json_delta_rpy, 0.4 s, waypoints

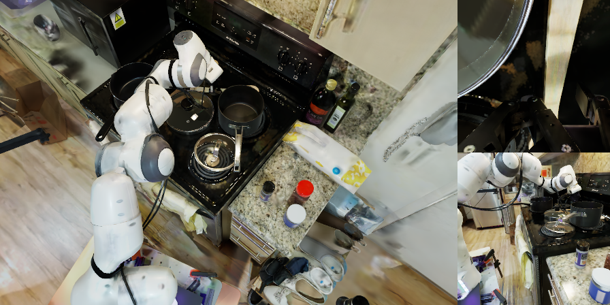R 822 106 4, 28 -26 -93, 91 37 17, 42. Camera 76 -239 1007, 42 17 -89, 39 -92 1

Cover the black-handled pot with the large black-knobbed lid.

{"arm": {"position": {"x": -1.5, "y": 1.6, "z": 1.0}, "rotation": {"roll": 0.0, "pitch": -0.1, "yaw": -0.2}}}
